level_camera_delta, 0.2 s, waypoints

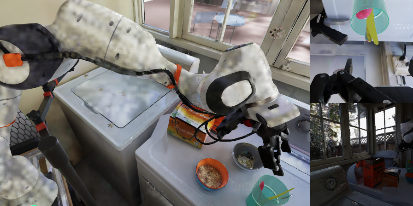R 352 436 239, 46 79 -41, 66 1 75, 84. Camera 685, 0 67 74, 100 0 0

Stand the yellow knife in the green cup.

R492498501500501501499
